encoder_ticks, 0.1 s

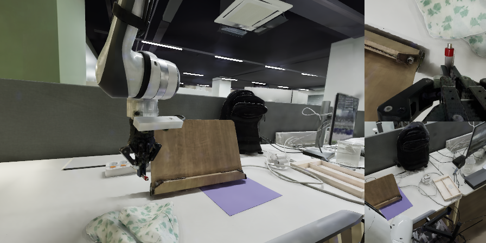R joints 50 26 -22 -125 19 149 -6, 496 252 101, 0 -1 -100, -33 94 0, 8. Camera 51 311 305, 92 -39 -10, -38 -92 5
2613,2343,1803,627,2262,3741,1980,8

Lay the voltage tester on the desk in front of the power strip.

2601,2432,1818,744,2274,3703,2005,0
